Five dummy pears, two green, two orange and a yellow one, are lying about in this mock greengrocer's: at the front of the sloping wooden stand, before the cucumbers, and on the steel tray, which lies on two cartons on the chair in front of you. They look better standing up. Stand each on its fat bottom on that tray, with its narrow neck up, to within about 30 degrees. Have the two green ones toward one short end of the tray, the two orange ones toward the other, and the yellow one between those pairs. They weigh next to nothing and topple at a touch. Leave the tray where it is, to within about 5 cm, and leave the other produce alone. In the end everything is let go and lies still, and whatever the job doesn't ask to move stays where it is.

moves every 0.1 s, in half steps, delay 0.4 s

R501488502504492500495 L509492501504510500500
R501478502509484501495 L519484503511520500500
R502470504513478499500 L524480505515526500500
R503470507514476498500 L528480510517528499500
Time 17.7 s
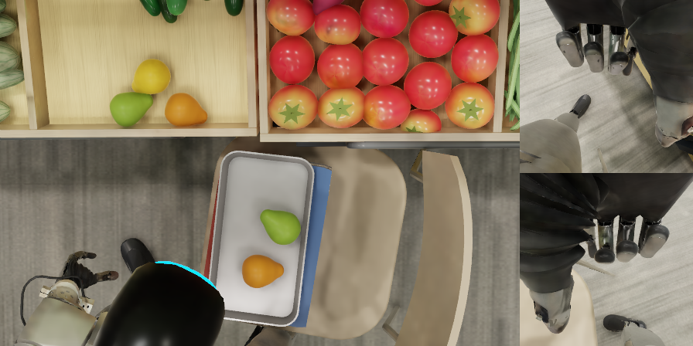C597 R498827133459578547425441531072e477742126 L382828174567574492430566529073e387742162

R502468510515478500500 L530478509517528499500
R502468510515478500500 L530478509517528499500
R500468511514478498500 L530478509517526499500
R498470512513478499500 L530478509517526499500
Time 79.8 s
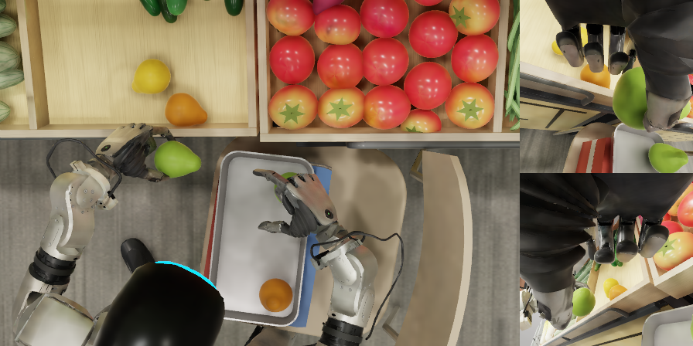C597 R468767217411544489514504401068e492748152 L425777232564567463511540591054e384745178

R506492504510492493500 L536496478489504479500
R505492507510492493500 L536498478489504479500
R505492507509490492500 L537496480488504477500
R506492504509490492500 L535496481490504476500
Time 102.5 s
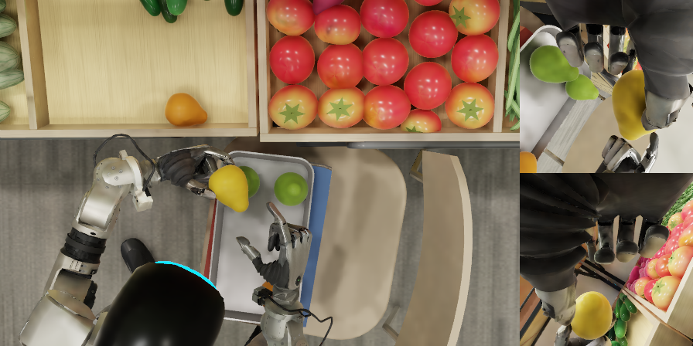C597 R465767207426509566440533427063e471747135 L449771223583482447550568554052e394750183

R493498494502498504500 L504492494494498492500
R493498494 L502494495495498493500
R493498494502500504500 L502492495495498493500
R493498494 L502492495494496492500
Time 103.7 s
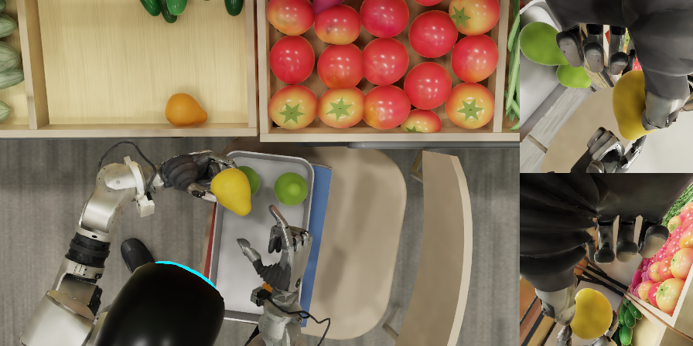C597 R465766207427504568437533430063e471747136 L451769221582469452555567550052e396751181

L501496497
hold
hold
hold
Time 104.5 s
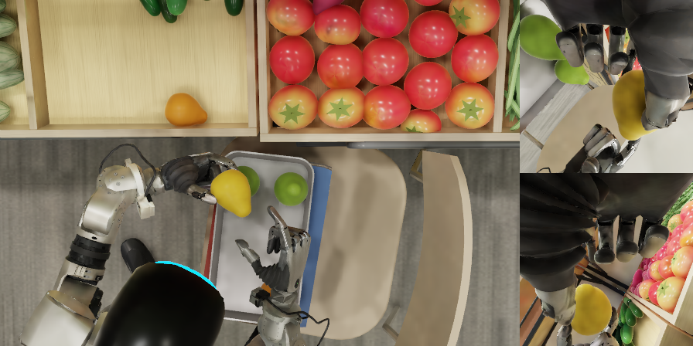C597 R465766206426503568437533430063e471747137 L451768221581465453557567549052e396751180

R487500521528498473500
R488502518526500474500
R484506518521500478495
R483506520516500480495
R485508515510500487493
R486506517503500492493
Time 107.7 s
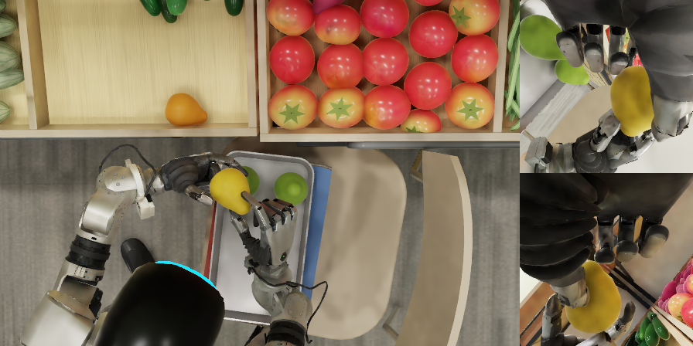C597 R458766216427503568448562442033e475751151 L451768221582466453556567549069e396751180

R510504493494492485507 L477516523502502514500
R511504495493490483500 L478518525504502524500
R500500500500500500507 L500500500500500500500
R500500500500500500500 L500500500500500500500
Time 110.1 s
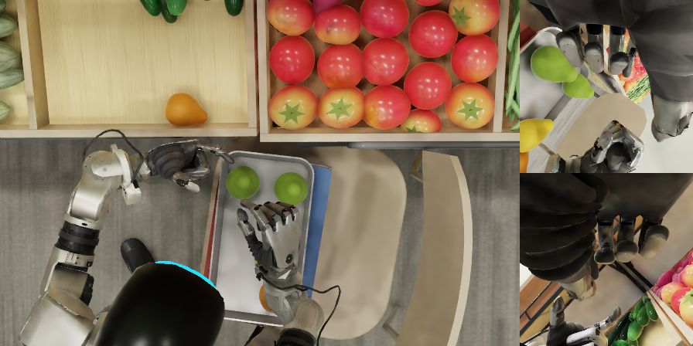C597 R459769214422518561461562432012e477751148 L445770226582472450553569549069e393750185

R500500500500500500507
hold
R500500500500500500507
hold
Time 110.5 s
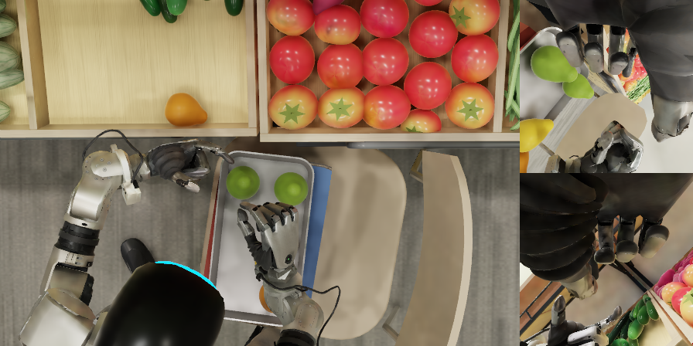C597 R459769214422518560462563432008e477751147 L445770226582472450553569549069e393750185

R502500499500500500507
hold
R500500500500500500507
hold
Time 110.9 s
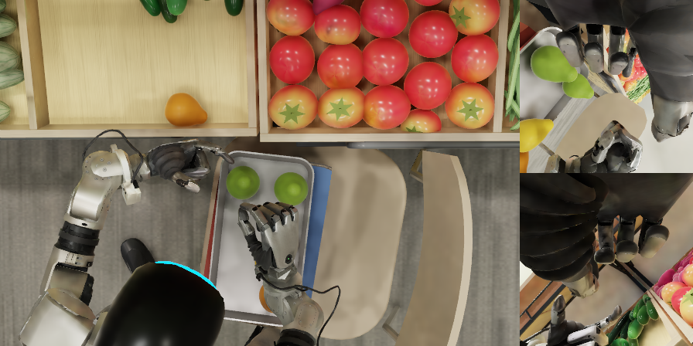C597 R459769214422518560462562432004e477751147 L445770226582472450553569549069e393750185

hold
hold
hold
R507500495496498500540 L505508491504504505500
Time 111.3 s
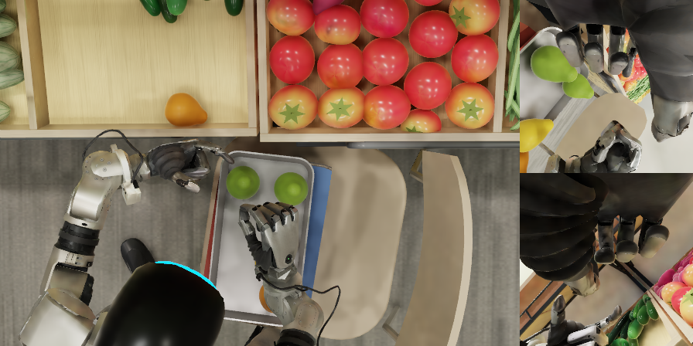C597 R459769214422518560462562432001e477751147 L445770226582472450553569549069e393750185

R512500488489494500540 L510514483508508509500
R518498486487492501540 L516518476513512514500
R521496487489492500530 L516516476514512513500
R518496486487492501516 L516516476515512515500
R518496486486492502505 L517516473515514515500
R521494487486492502500 L517516473516514517500
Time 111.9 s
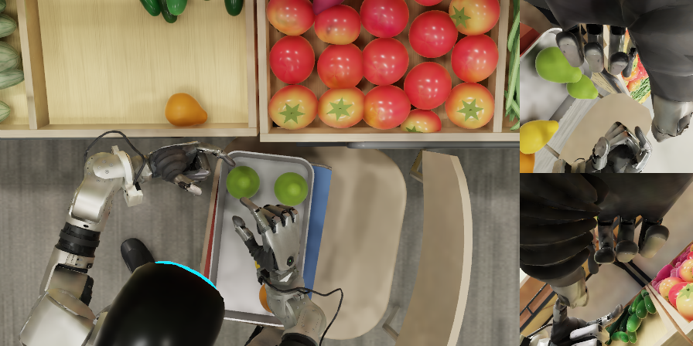C597 R459770212421521557464559428041e477750145 L446772224582477448552570550069e393750185

R522496486486492502500 L517516473517516519500
R522496484486494502500 L517518473518516521500
R520496485485494500500 L517518473516516522500
R521496487485494500500 L517518473518516523500
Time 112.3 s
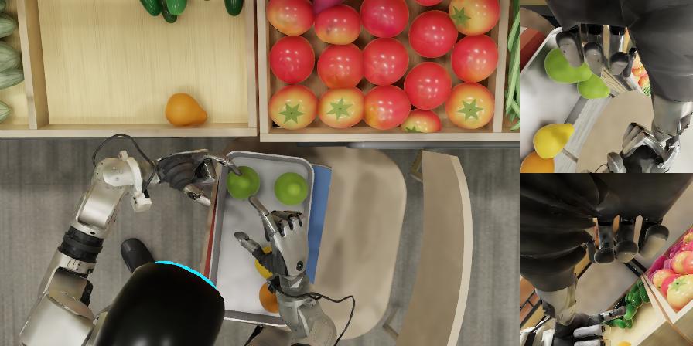C597 R462770209417526550468552421063e479749142 L448774220580489440549570552069e392750184

R521496489483494501500 L516518471519518524500
R521498487481494502500 L517518473519518524500
R521498487479494502500 L517516473519518524500
R521498487479494502500 L518516475519518524500
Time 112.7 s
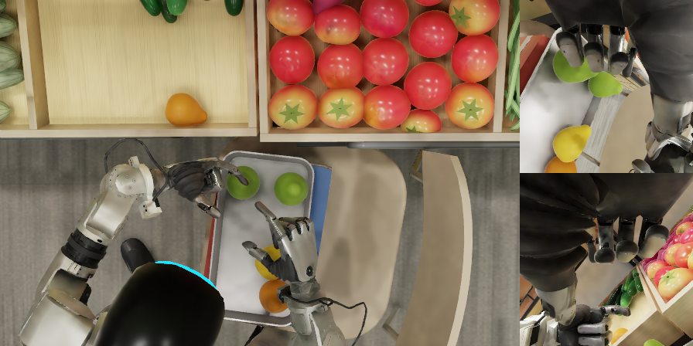C597 R465770206415531542473544414063e481748138 L451777216574506433545570555069e392749184

R521498487479494502500 L517516473521518524500
R521498487477494501500 L517518473521518524500
R521498487475492502500 L517518473519518524500
R521496487475492502500 L516518476518516521500
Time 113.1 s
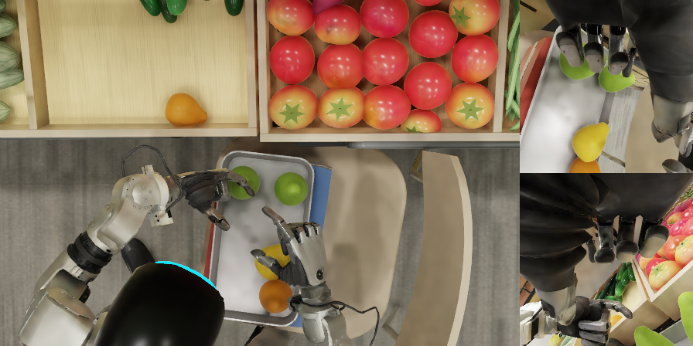C597 R468770203413535534478533408063e485745135 L453780211564523427540571558069e392749185

R519498488477494501500 L514516477515514520500
R517498488478494500500 L512514477513512516500
R516498491481494502500 L512512482513512514500
R517498493483494501500 L511510485511510511500
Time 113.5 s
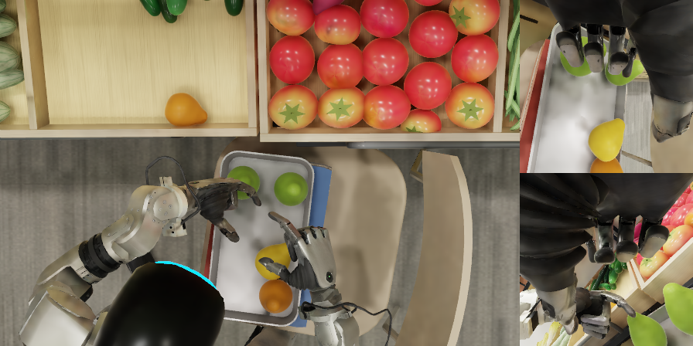C597 R471770200411539523483519403063e489742132 L456783207552540424537569562069e393750188

R517498493485496500500 L512510486510508509500
R516498491485496500500 L511510485508506509500
R514498492487496499500 L510510487508506508500
R513498495487496501500 L507510491508506508500
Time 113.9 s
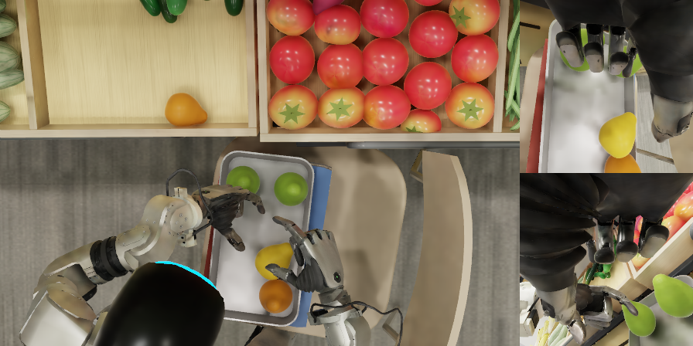C597 R473770198410541513488506401063e493740130 L457785204542550424535568564069e396750190

R513498495489496500500 L508508492507506506500
R513500495489498500500 L508506492504504505500
R512498497491498499500 L508506492504504505500
R512498497491498499500 L508506494504504505500
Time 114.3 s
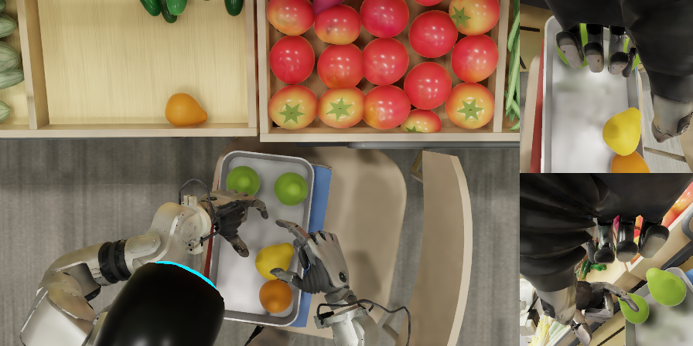C597 R475770197409542506492497400063e495738130 L459787201536555425534567566069e397751191

R512498497493498499500 L508506494506504504500
R510498498495498498500 L507504495505504502500
R511498500495498498500 L506504498
R511496500 L506504498503502503500
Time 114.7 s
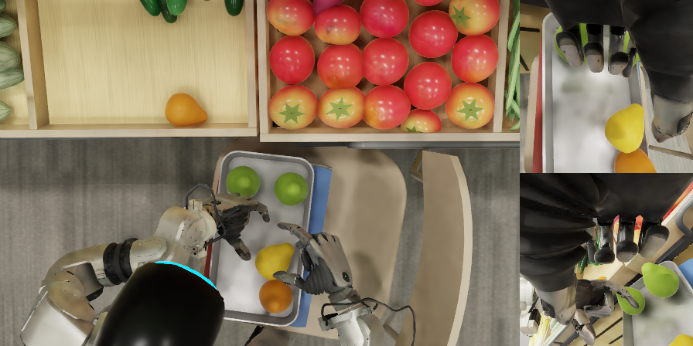C597 R476770195409541500495490401063e497736130 L459788200532558425533567566069e399751191

R511496500495498498500 L507504497
R511496500 L507502497503504503500
R511498500495500498500 L506502498
R511498500496500500500 L507502497
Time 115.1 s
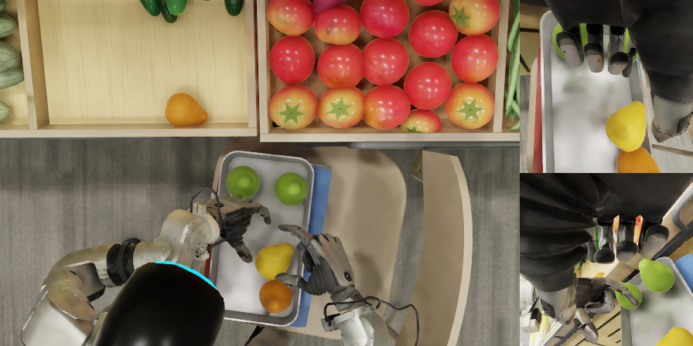C597 R476770195409541497497486401063e498736130 L460789199530559425533567567069e400751191

R511498500495498498500 L505504496503502503500
R511498500 L507504495
R511498500495498498500 L506504498505502502500
R511496500 L507502497
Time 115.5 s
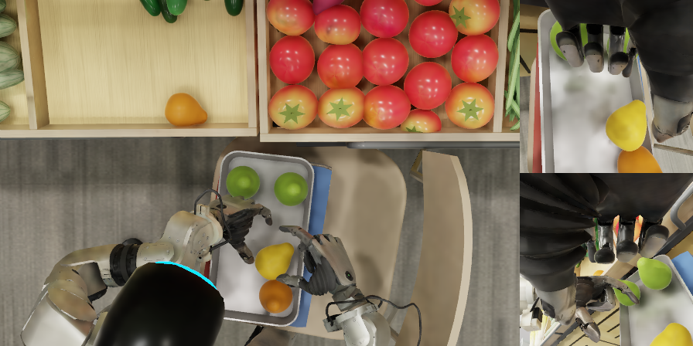C597 R477770194409541494499483401063e499735130 L460789198529560425533567567069e401751191

R511496500496498500500 L508502499504504500500
R511496500 L508502499
R511498500 L506502499
R510498502 L506500499
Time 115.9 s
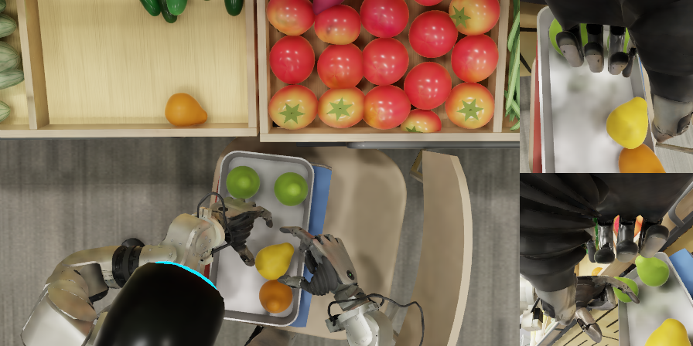C597 R477770194409541491501480402063e500735131 L460790197527561426533567567069e401751191

R510498502 L506498499
R510498502 L506498499
R510498502 L504498500
R510498502
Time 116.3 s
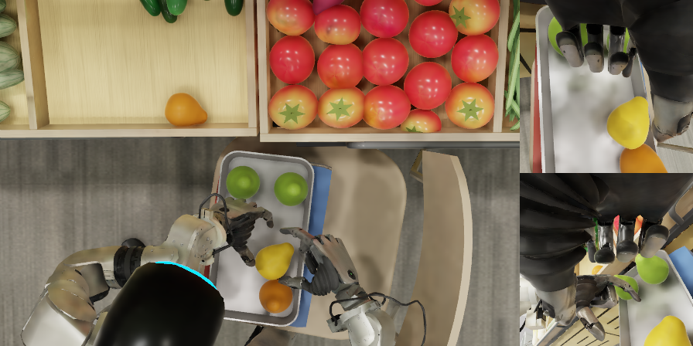C597 R477770193409540489502478402063e501734131 L461790197527562426533566567069e402751191

R507500501
hold
hold
hold
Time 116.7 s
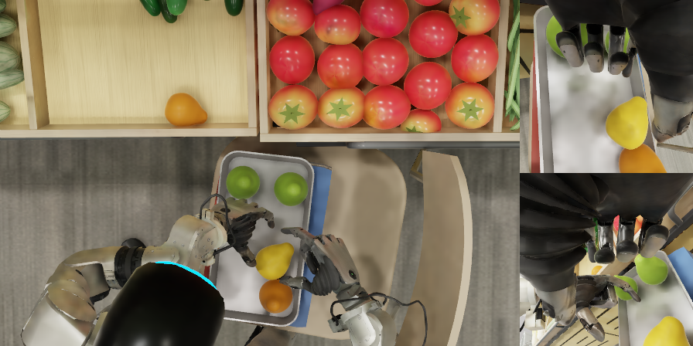C597 R478770194409540489502478402063e501734131 L461790197526562426533566567069e402751191

hold
L499510494503490503500
L495520489504480505500
L492528486504474505500
L489530485504474505500
L490528487506474504500
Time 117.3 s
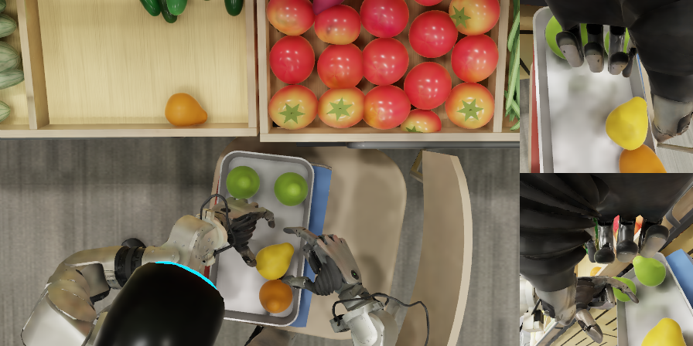C597 R479770194409541490501478402063e501734131 L461790197527563427533565568069e402751190

L491526489507476506500
L497526488504482505500
L502526484502488504500
L503526481502492504500
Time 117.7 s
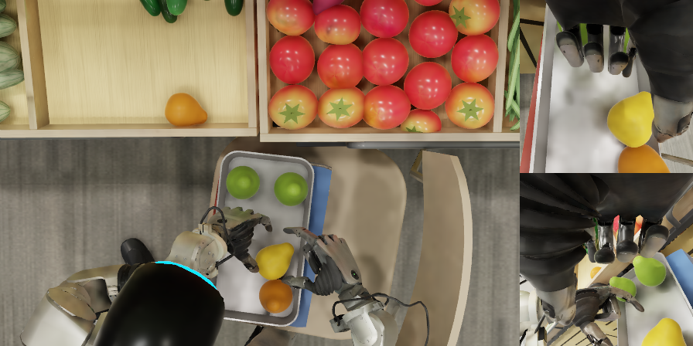C597 R479770194409541490501478402063e501734131 L461794194535565432522565573069e403752183

L505524476
L509524475
L509522475497500499496
L507520475
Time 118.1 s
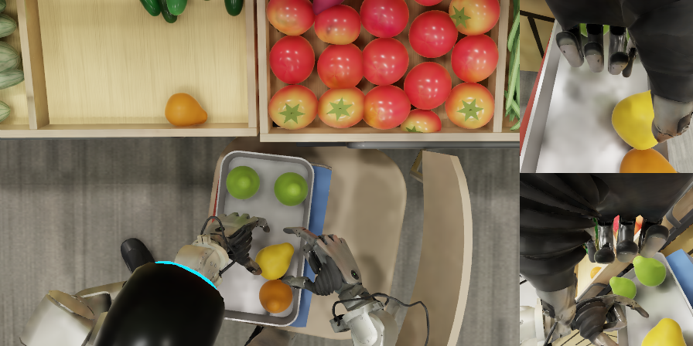C597 R479770194409541490501478402063e501734131 L461799192541568439513563577069e404752177

L506516478
L507514480
L504510483496502502495
L500506485496502502495
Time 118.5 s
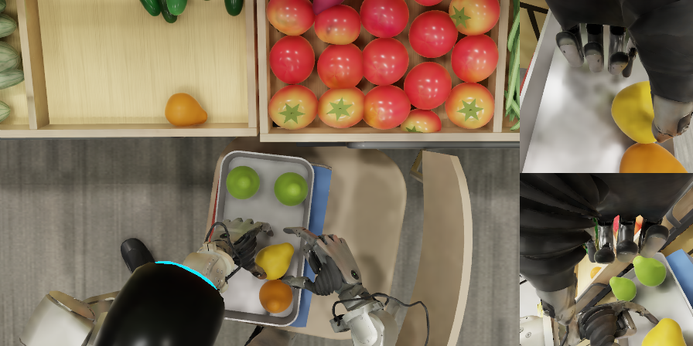C597 R479770194409541490501478402063e501734131 L462802189541568440511562578069e406752174

L499502487496500502493
L502500488497500499493
L500500489497500499493
L498502490498500501493
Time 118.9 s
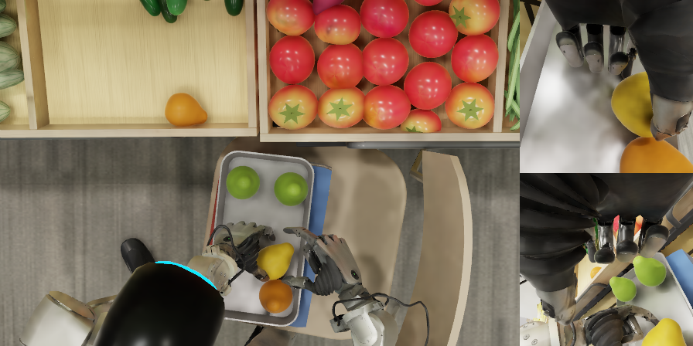C597 R479770194409541490501478402063e501734131 L463804188541568440511562578066e407751173

L498502494498500501493
L497502497499500503493
L497502497499500503493
L496502500501500502493
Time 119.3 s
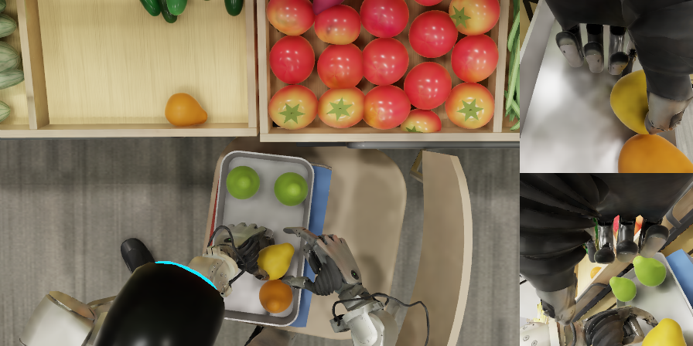C597 R479770194409541490501478402063e501734131 L464804187541568439512562577058e407751173

L497500499500500500495
L497500499500500500495
R496500495497506499500 L497490503500500500507
R492500492495514498500 L495480509502502499500
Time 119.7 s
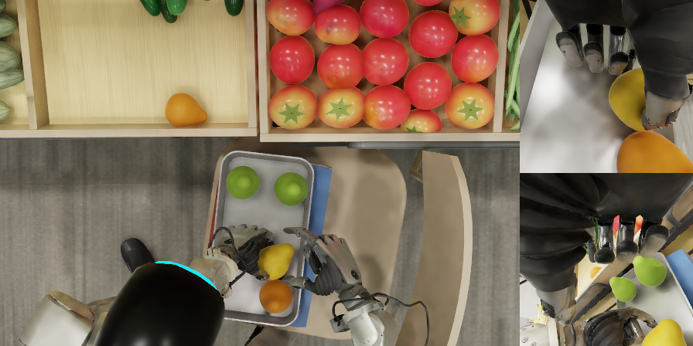C597 R479770194409541490501478402063e501734131 L464804186541567439512563577051e407751172

R490500491494518496500 L497470512
R490500496497516497500 L505464511504502494500
R491500495497518497500 L506466515512506486500
R491502493497520497500 L504468520522510480500
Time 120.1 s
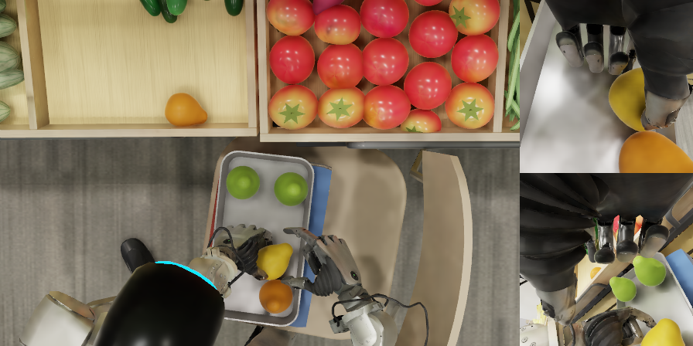C597 R478770193409541491499478403063e501734130 L463804187541568439511563577051e407751173

R491500493497518497500 L505470517524512479500
R491500495499516498500 L508470518529514477500
R493500494499518498500 L509470520532514473500
R492502492499520498500 L509470520538514471500
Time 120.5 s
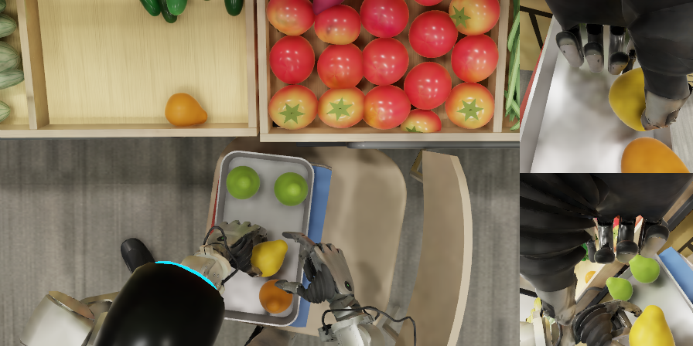C597 R477770191409542500488475404063e497732125 L461800189541570441513560579051e404751174

R492500492499520498500 L510468518538512471500
R491500493499518498500 L510468518541510474500
R491500493499518498500 L509470516542510476500
R491502495499510498500 L510476509529508481500
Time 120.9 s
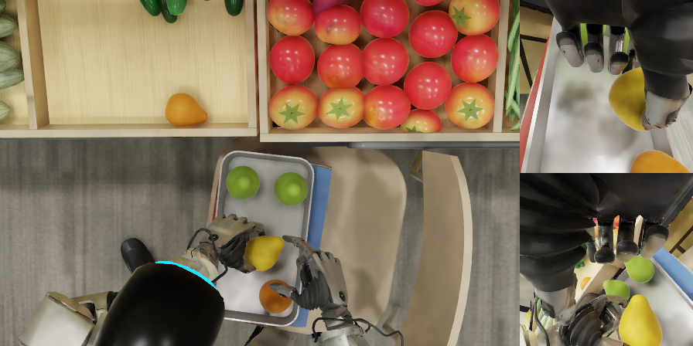C597 R475770190410542510477474406063e493731121 L459797192544575450525543587051e397750173

R491502495499510498500 L507480506526506485500
R491502493499512498500 L505480507530504483500
R489500494499512498500 L502484504527504486500
R490500496499510498500 L503484503527506486500
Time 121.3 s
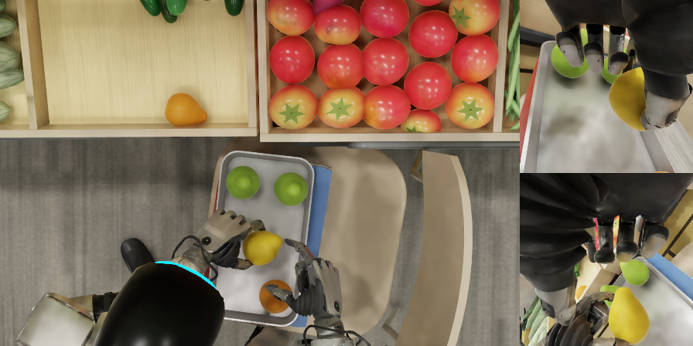C597 R475770189412543520466474410063e489729118 L459793195551579465535518592051e391748172

R490500496499510498500 L503482503527504486500
R491502493500512500500 L503484501527504486500
R491502493500512500500 L503484501525504487500
R490500496500510500500 L503486501525504487500
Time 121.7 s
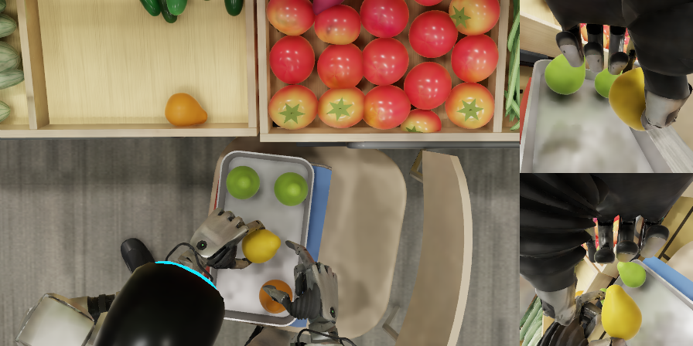C597 R474770189415545527459474412063e485729116 L459791197556580477537500593051e389747172

R488498497500508500500 L502486499523502488500
R490500496500508500500 L501488497519502490500
R490502496497508499500 L501488497518502490500
R490500496497506499500 L503488497518502490500
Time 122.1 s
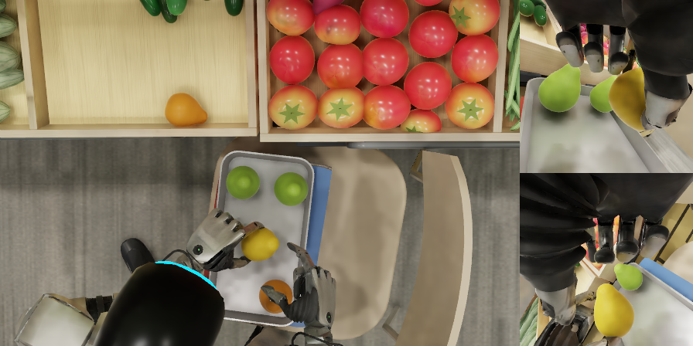C597 R474771188417545533453475416063e482728115 L459789198561579489538483591051e388747172

R490500498498506501500 L503490497516502491500
R492500497500506500500 L503492497514502492500
R491500495500506500500 L504490498511502491500
R490500496498506501500 L504490498511502491500
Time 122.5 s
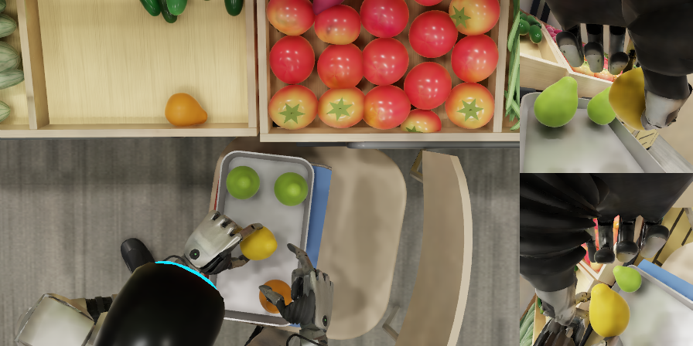C597 R473771188420546537448476418063e480727114 L459787198565576499537470588051e388747172

R490500498 L504492498508502492500
R490500498500504500500 L504492498510502493500
R490500496 L504490500510502493500
R490500496498504501500 L504490498512502493500
